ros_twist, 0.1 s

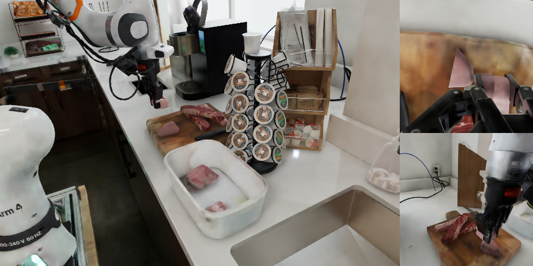R 407 323 141, 0 2 -100, -9 100 2, 32. Camera 199 -550 512, 34 80 -50, 90 -43 -8

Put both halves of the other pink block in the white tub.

twist: {linear: {x: 0.000, y: -0.005, z: -0.001}, angular: {x: 0.00, y: 0.00, z: 0.00}}
gripper: {position: 0.000}
